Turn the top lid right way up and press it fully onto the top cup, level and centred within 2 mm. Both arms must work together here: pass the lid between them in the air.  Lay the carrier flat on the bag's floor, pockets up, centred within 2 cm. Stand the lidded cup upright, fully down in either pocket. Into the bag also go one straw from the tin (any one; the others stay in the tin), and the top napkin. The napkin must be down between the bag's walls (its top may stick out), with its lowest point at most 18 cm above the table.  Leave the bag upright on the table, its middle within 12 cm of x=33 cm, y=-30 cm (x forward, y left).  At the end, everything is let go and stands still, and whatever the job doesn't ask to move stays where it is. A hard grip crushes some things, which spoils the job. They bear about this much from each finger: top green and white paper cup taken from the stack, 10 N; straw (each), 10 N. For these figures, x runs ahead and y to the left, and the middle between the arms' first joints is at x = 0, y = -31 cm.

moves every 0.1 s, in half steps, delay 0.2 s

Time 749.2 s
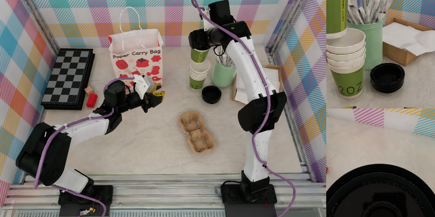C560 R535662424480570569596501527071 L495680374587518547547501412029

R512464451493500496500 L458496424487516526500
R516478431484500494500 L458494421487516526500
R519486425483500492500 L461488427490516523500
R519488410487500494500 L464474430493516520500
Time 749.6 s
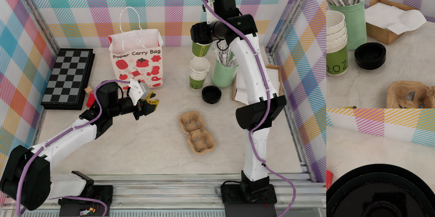C560 R536655421480570569596501527071 L489681362586532539541500409029

R521498396488498495500 L464468432494516519500
R525488380493498496500 L464468430493516520500
R517450416510500501500 L470472446495514514500
R499456429516498503500 L480478466498510509500
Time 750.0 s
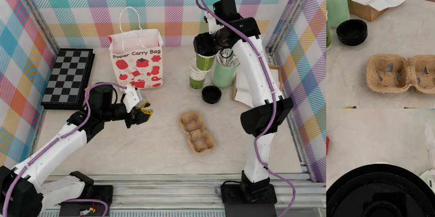C560 R540662408483580558596500527071 L485678352585542532535499406029

R487486431514496502500 L486486482500508503500
R477516418510494501500 L492482490503506500500
R478500437511496502500 L496474496506504497500
R477488445516498503500 L497472497507504495500
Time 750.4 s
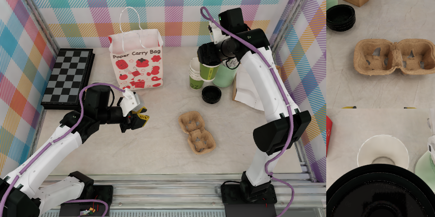C560 R539664396481580558595500530071 L482679348583548527533497406029

R475490448517500505500 L496470499508504497500
R474512431513500504500 L497470500508504497500
R480502444511502502500 L499474499507502495500
R482500449513502504500 L500488497
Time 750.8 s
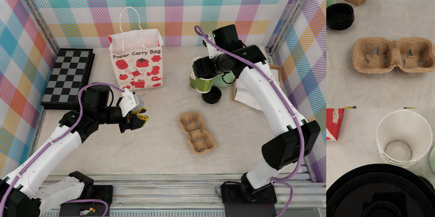C560 R534669387478579558594500535071 L482677348584547527532498405029

R482504449514504505500
R478520432510502504500 L500504503
R484506446510502504500 L500506503
R486506453512504505500 L500506503
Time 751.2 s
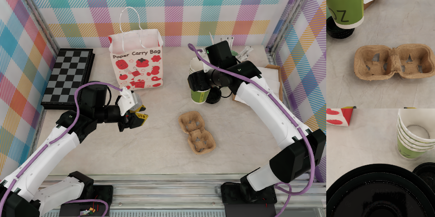C560 R530676378476579557592500539071 L482675347585545527531499405029

R488514451513506504500 L500506503
R486528441511504502500 L500504503
R489516452510504504500 L500504503
R499512472512506505500 L500506503
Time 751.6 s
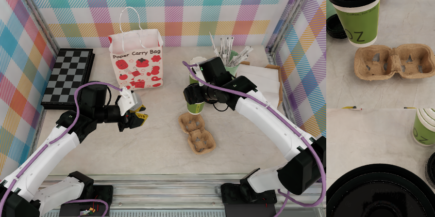C560 R526683369474579556591500542071 L482675347585545527531499405029

R506510484513508506500 L500504503
R506514484512508505500 L501504501
R505508483510508504500 L501504501
R502500489512506505500 L501504501
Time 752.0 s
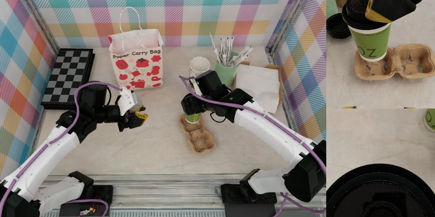C560 R526689366474578556591500542071 L482675347585545527531499405029

R504496490512506505500 L501504501
R507496490510506504500 L501504501
R505494488510506504500 L500504500
R505496488510506504500
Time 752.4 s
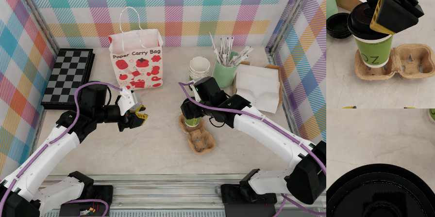C560 R525692365474578557591500542071 L482675347585545527531499405029

R506496487510506504500 L500504500
R507492490509506502500
R507486493509506502500
R508482494509506502500
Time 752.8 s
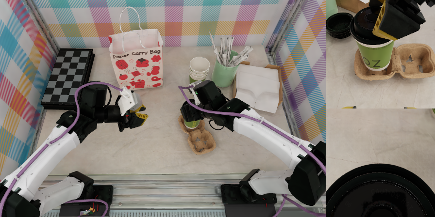C560 R525695364474578557591500542071 L482675348585545527531499405029

R508482494509506502500
R508482491509506502500
R508484491507506501500
R508486494506506503500
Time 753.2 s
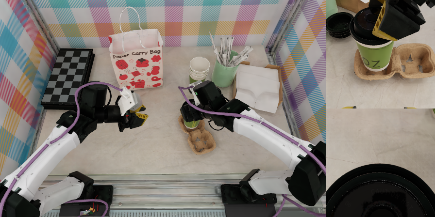C560 R525694364473577558591500541071 L482675348585545527531499405029

R507492498
R504500498
hold
hold
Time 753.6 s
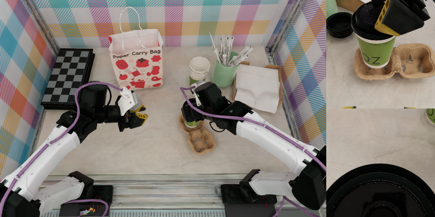C560 R526692363474575561592500539071 L482675348585545527531499405029

hold
R503504503
R505508507
R503520506
R502528504
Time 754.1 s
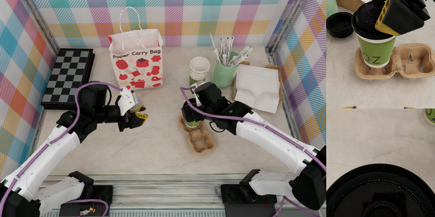C560 R526693363474575561592500539071 L482675348585545527531499405029

R500538506
R499538507
R499534507
R500538503
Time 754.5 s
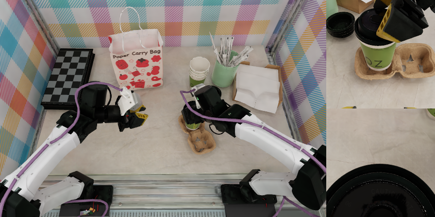C560 R526697363474574562592500539071 L482675348585545528531499405029

R496524507
R495522509
R496522507
R496524507
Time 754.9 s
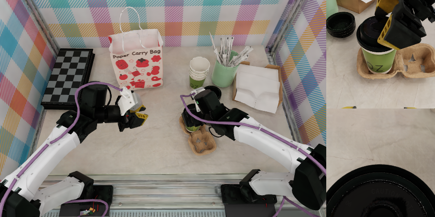C560 R526701362474575562592500539071 L482675348585545528531499405029

R496526507
R496526507
R496522507
R496518507
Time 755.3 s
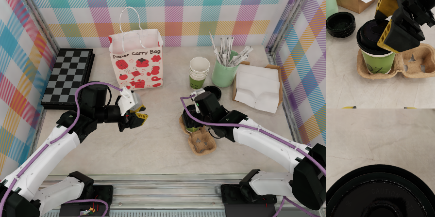C560 R526704363474574562592500539071 L482675348585545528531499405029

R496514507
R497514506
R499516504
R499516504
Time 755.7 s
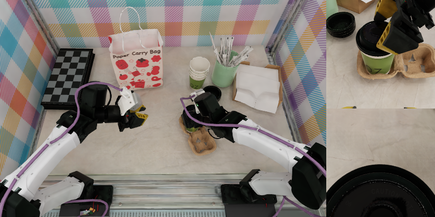C560 R526704363474574562592500539071 L482675348585545528531499405029

R500512503
R500506503
hold
hold
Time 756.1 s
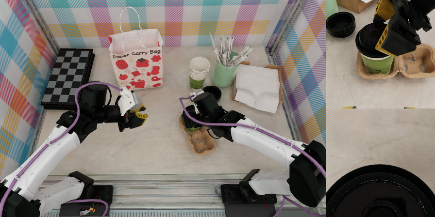C560 R526705363475575562592500538071 L482675348585545528531499405029

hold
hold
hold
hold
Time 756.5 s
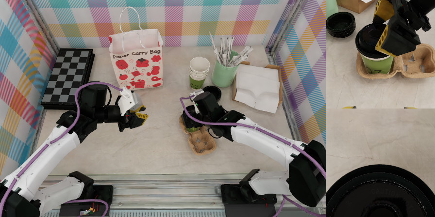C560 R526706363474575561592500539071 L482675348585545528531499405029

R500500500500500500516
R500500500500500500516
R500500500500500500510
hold
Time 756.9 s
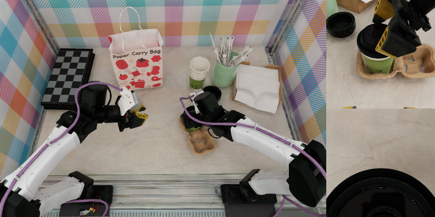C560 R526706363474575561592500539086 L482675348585545528531499405029

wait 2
R511494473 L507494525499486501500
R521488446 L514486553497470503500
R533488419499500499495 L519478571497460503500
R538488405494502497495 L521460581500454500500
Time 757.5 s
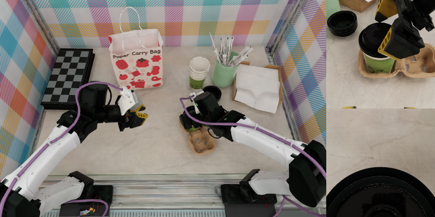C560 R527706362474575561592500539086 L482677350583548530536497407029

R534498423494506495491 L515448570506460497500
R541518424487510491491 L514444574506458497506
R547534421482512487491 L514446580504454498506
R550548421481512485491 L520446591504448498505
